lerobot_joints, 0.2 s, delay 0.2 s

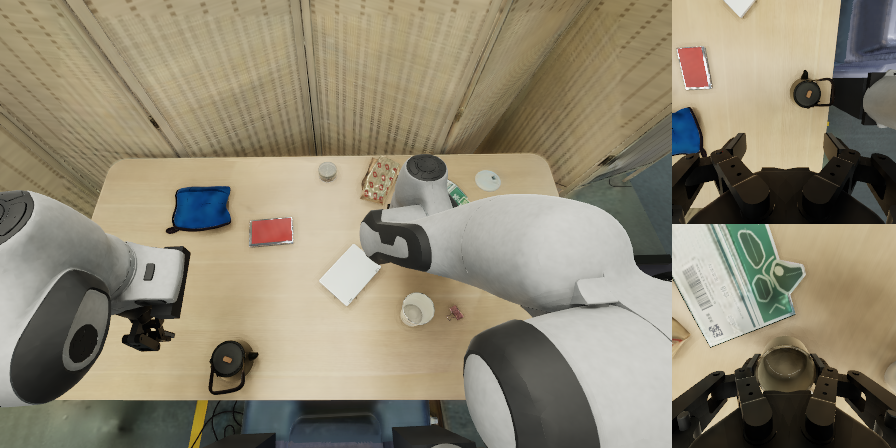R joints 4 21 1 -130 -1 151 33, 533 -201 59, 0 0 -100, -95 -32 0, 53. L joints 1 -41 -1 -154 -1 112 46, 327 245 308, -1 0 -100, -100 1 1, 85. Camera 198 -36 872, 43 0 -90, -4 -100 -2
{"right_j1.pos": 4.3, "right_j2.pos": 20.6, "right_j3.pos": 1.0, "right_j4.pos": -130.3, "right_j5.pos": -1.1, "right_j6.pos": 151.1, "right_j7.pos": 32.6, "right_grip.pos": 62, "left_j1.pos": 0.6, "left_j2.pos": -41.1, "left_j3.pos": -1.1, "left_j4.pos": -153.8, "left_j5.pos": -0.8, "left_j6.pos": 112.3, "left_j7.pos": 45.5, "left_grip.pos": 100}

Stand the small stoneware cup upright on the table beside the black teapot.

{"right_j1.pos": 4.2, "right_j2.pos": 17.8, "right_j3.pos": 1.4, "right_j4.pos": -132.7, "right_j5.pos": -0.8, "right_j6.pos": 150.2, "right_j7.pos": 32.8, "right_grip.pos": 15, "left_j1.pos": 0.6, "left_j2.pos": -41.1, "left_j3.pos": -1.1, "left_j4.pos": -153.8, "left_j5.pos": -0.8, "left_j6.pos": 112.3, "left_j7.pos": 45.5, "left_grip.pos": 100}
